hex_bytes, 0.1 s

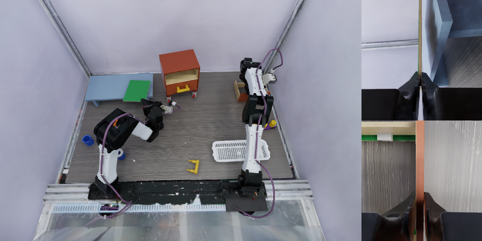R 413 873 683, 67 74 4, 7 0 -100, 8. L -205 815 604, -29 10 95, 2 99 -10, 4. Camera 929, -1 86 51, 100 1 0

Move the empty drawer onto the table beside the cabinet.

800800800800800800FFF7D07E07E88158EB814FFF
